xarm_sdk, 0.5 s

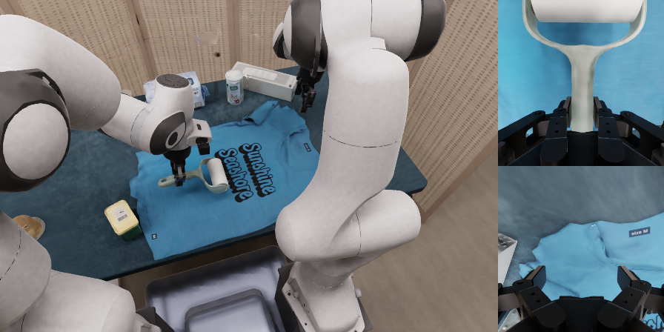R 550 -412 116, 4 15 -99, -98 20 0, 85. L 366 39 104, -4 15 -99, -100 -1 4, 24. Camera -198 -10 861, 57 -17 -80, -29 -96 0
right.set_servo_cartesian([549.7, -412.2, 116.3, -179.7, 9.1, -101.7])
right.set_gripper_position(849)
left.set_servo_cartesian([366.2, 39.4, 103.6, 177.8, 8.9, -90.0])
left.set_gripper_position(239)

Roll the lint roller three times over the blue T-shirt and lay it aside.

right.set_servo_cartesian([485.5, -436.0, 240.5, -181.5, 5.1, -125.3])
left.set_servo_cartesian([440.7, 206.9, 103.3, 179.5, 3.2, -89.7])
left.set_gripper_position(4)
